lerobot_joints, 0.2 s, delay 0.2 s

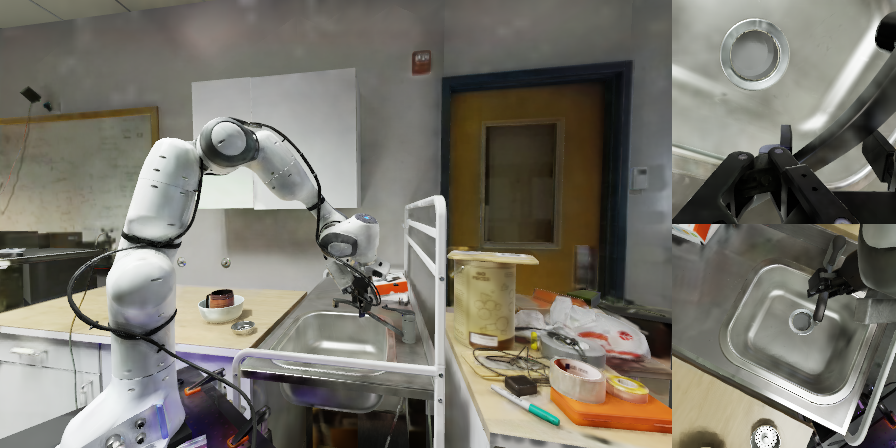R joints -12 15 -5 -124 38 143 -20, 589 -119 98, 27 29 -92, 40 84 38, 56. Camera -138 -680 428, 74 67 -4, 67 -74 -1
{"j1.pos": -11.5, "j2.pos": 14.9, "j3.pos": -5.1, "j4.pos": -124.0, "j5.pos": 38.4, "j6.pos": 143.4, "j7.pos": -20.5, "grip.pos": 64}

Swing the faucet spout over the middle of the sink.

{"j1.pos": -11.3, "j2.pos": 17.6, "j3.pos": -4.7, "j4.pos": -120.6, "j5.pos": 39.0, "j6.pos": 142.8, "j7.pos": -19.2, "grip.pos": 65}
